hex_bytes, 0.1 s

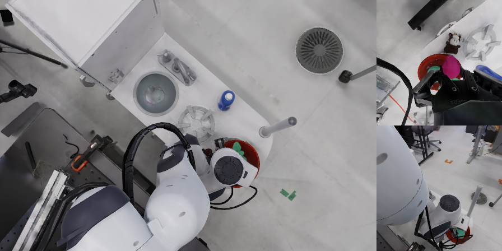R 117 1191 -30, 6 100 6, -26 -4 96, 50. Camera 1289, 0 100 7, 100 0 0

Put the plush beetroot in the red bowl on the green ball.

800800800800800800E46
